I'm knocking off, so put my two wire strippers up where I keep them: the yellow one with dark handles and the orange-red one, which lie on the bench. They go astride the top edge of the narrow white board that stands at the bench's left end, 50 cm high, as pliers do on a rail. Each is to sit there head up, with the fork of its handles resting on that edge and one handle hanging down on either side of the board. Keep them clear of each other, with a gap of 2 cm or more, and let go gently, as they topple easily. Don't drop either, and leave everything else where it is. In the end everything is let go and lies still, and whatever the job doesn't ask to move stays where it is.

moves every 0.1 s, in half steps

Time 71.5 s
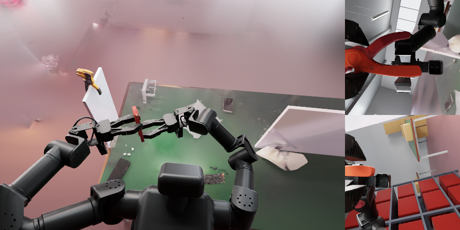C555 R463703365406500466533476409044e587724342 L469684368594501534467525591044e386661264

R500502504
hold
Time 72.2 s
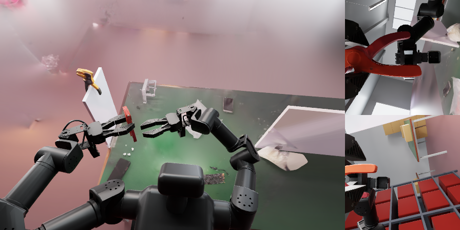C555 R468704367406501466533476409044e589724341 L457681368587505548452520585044e394658251

R546498520 L382446525512430523490
R548500520 L381446535512426521490
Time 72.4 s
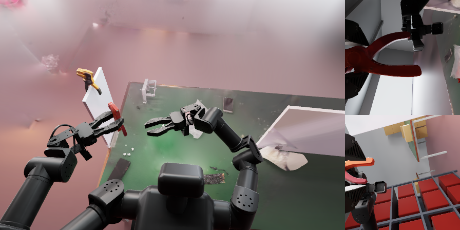C555 R473704369406500466533476409044e592723340 L443675372570509571429512569044e405656240

R542500518 L381444533516432521490
R536500517 L382446529518440522490
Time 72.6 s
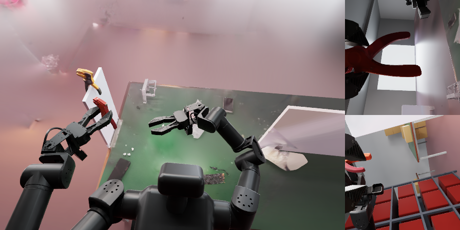C555 R477704370406500466533476409044e595722339 L430670375550509586413502550044e412656234

R525500510 L378446528520448522490e516514478
R517500506 L378446526520454522490e491520491
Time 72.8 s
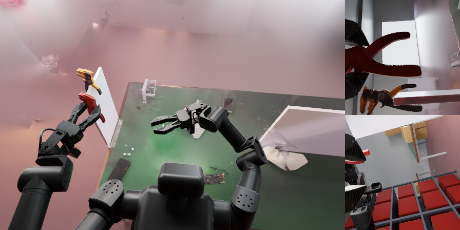C555 R479704371406501466532476409044e596722339 L417665378532507595406491532044e414656232

R506500503 L396450530518464516490
L413460534513472515490
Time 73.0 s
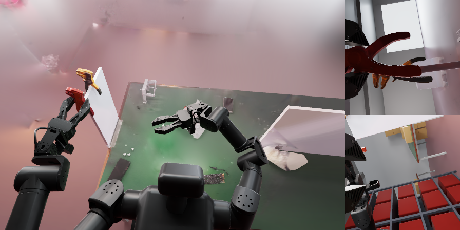C555 R480704372406501467532476409044e596722339 L407659382519502598403483519044e413656233

L449480537507482509490
L479492534503490506490e468496527
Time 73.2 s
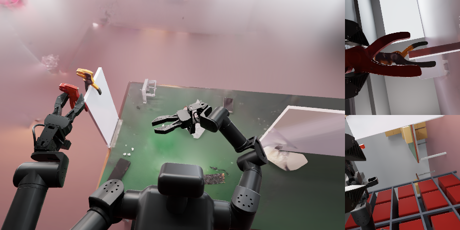C555 R480704372406501467532476408044e596722339 L402658385513500599403480513044e411655236

L498498520e475504514
L501496506
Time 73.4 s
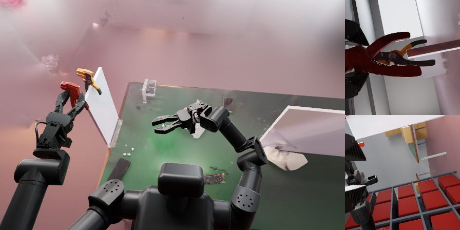C555 R480704372406501467532476408044e596722339 L402658387513501599403479513044e408655237

L498496500
L498496500
L498496500
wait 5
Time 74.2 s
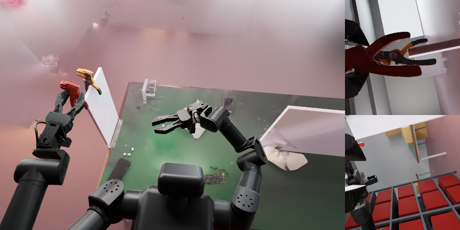C555 R480704372406501467532476408044e596722339 L402658387513501599403479512044e408655238

hold
L502502516
L503502532
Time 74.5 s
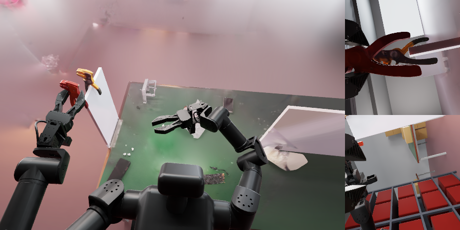C555 R480704372406501467532476408044e596722339 L402657389512500599403479512044e407655239

L509514551
L510520563500500502490
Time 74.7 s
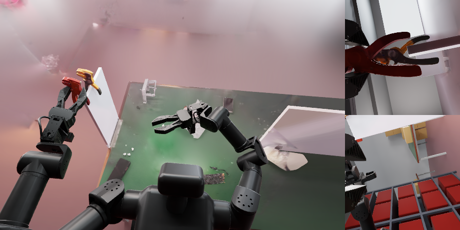C555 R480704372406501467532476408044e596722339 L402658395512499599403479512044e404653244

L511532555
L508538545
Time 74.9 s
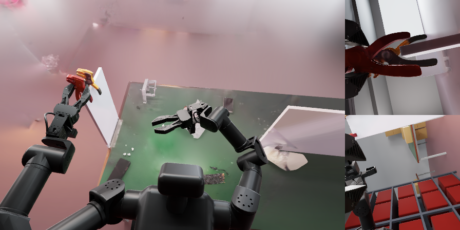C555 R480704372406501467532476408044e596722339 L404661400512499599403478512044e400652250

L505536528
L501534514
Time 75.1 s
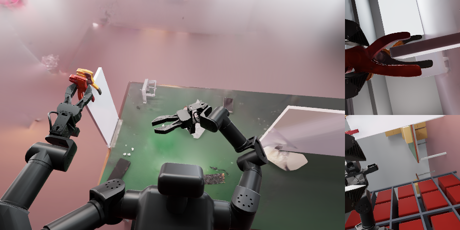C555 R480704372406501467532476408044e596722339 L404664402512499599403478512044e398652253

L501524506
L502520504
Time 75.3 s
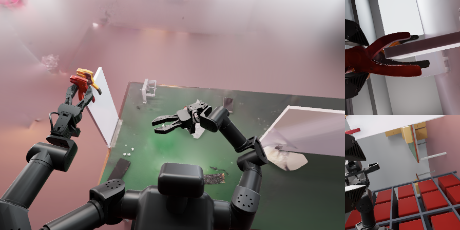C555 R480704372406501467532476408044e596722339 L404666403512499599403478512044e397652253

L502512502
L502508500
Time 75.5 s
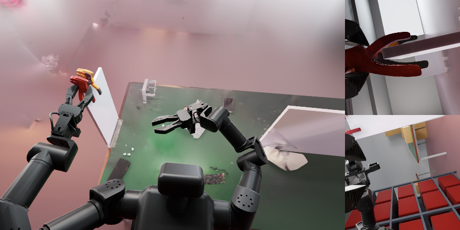C555 R480704372406501467532476408044e596722339 L404666403512499599403478512044e397652253

L500506500
L500506500
L502506500
L502504500
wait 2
L502508500
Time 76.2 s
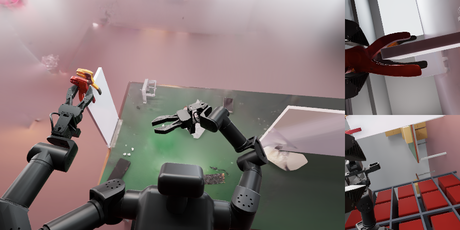C555 R480704372406501467532476408044e596722339 L404667403512500599403478512044e397652254

L500512500
L500514500
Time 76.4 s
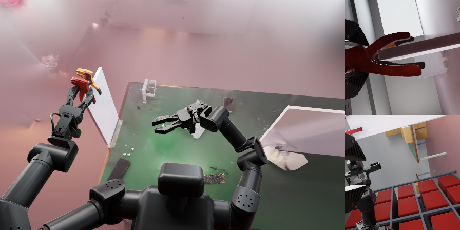C555 R480704372406501467532476408044e596722339 L404668403512500599403478512044e397652254

L500510500
L500510500
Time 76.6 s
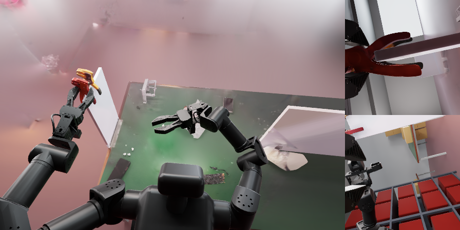C555 R480704372406501467532476408044e596722339 L404669403512500599403478512044e396652254

L498510500
L500512500
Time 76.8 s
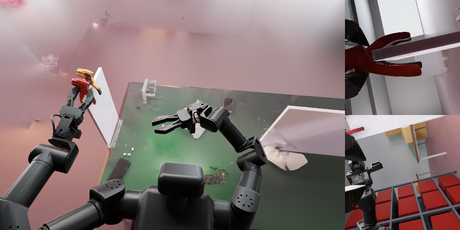C555 R480704372406501467532476408044e596722339 L404669403512499599403478512044e396653254

L500500500
hold
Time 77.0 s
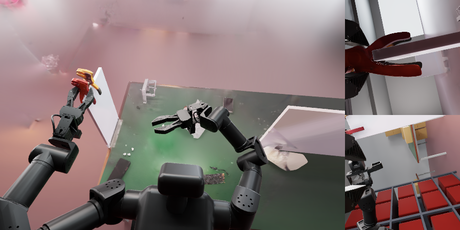C555 R480704372406501467532476408044e596722339 L404669403512499599403478512044e396653254

hold
hold
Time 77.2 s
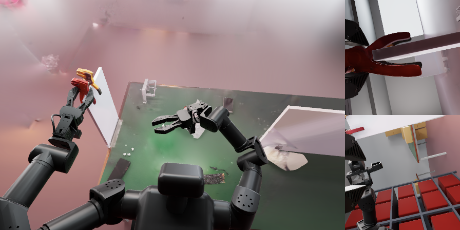C555 R480704372406501467532476408044e596722339 L404670403512500599403478512044e396653254

hold
L500502500502500502537
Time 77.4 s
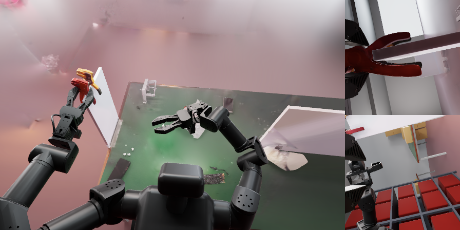C555 R480704372406501467532476408044e596722339 L404670403512500599403478512045e396653254

L500502500502500500537
L500502500500500498533
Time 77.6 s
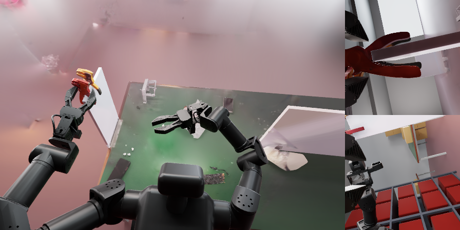C555 R480704372406501467532476408044e596722339 L404670403512499599403478512069e396653254

L500498500500500500517
L500498500500500502506
